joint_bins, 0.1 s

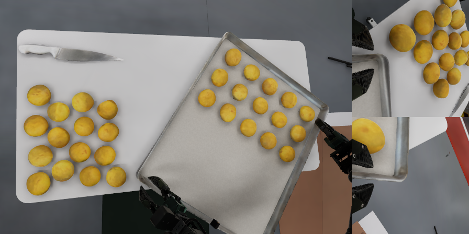R joints -28 -40 -6 -44 -36 36 9, 527 -662 25, 65 -23 -73, -45 -88 -13, 29. L joints 16 5 -40 -114 38 0 87, 310 117 55, 50 45 -74, 76 -64 12, 35. Camera 449 196 857, 11 -23 -97, -2 -97 23

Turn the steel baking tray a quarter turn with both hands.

128 128 128 129 128 128 128 81 129 128 128 130 128 126 126 93
